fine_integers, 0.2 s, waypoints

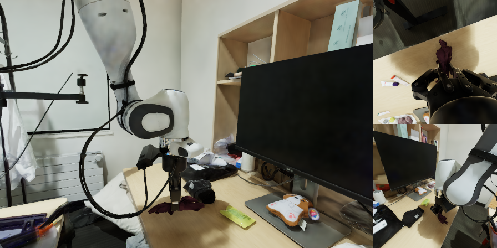R 447 35 59, 1 1 -100, 32 95 1, 27. Camera 241 -441 387, 45 88 -15, 89 -45 2
44729,3516,5889,5126,30883,139,2740

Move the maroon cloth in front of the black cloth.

45342,5218,6268,8884,30153,-56,41
